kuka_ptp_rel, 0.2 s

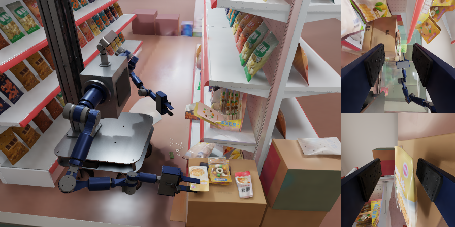R joints -101 29 73 -109 129 -20 17, 620 -461 326, 98 9 -17, -17 -2 -99, 52. L joints -55 -52 129 -129 -19 -10 -75, 409 169 308, 66 -75 -1, 2 0 100, 40. Torso joints 77. Head 0 48. Camera 619 -1271 1288, -12 82 -56, 99 15 0

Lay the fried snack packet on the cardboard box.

R: PTP_REL {A1 -11.33, A2 -6.28, A3 7.87, A4 -6.74, A5 -1.63, A6 -3.55, A7 5.62}
R: GRIP(52.1)
